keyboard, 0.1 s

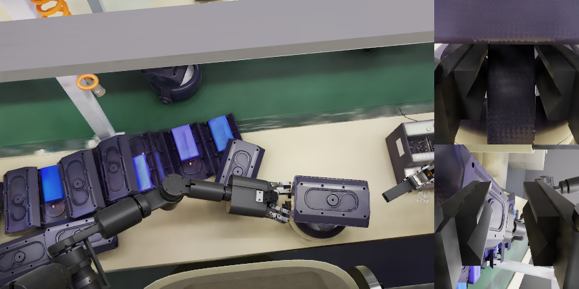R 393 987 220, -85 27 -44, -24 -96 -13, 21. L 222 1130 225, 96 26 -9, -9 1 -100, 27. Camera 1232, 0 95 33, 100 0 0

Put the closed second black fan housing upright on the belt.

R> d10 r4 w3 e1 z12 L> x27
